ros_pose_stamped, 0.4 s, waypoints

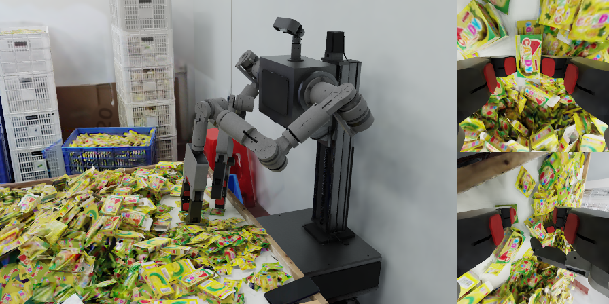R 370 102 71, 34 59 -73, 34 64 68, 106. L 500 133 27, 11 -11 -99, 12 99 -10, 25. Camera 903 1675 883, -32 -88 -34, -94 34 0
right_pose: {position: {x: 0.3696, y: 0.1023, z: 0.0709}, orientation: {x: 0.230, y: 0.901, z: 0.354, w: 0.100}}
right_gripper: {position: 0.1060}
left_pose: {position: {x: 0.4997, y: 0.1332, z: 0.0275}, orientation: {x: 0.055, y: 0.995, z: -0.051, w: 0.058}}
left_gripper: {position: 0.0249}

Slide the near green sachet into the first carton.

right_pose: {position: {x: 0.3676, y: 0.0966, z: 0.0629}, orientation: {x: 0.228, y: 0.901, z: 0.355, w: 0.101}}
left_pose: {position: {x: 0.5000, y: 0.1333, z: 0.0272}, orientation: {x: 0.058, y: 0.995, z: -0.053, w: 0.055}}
left_gripper: {position: 0.0152}
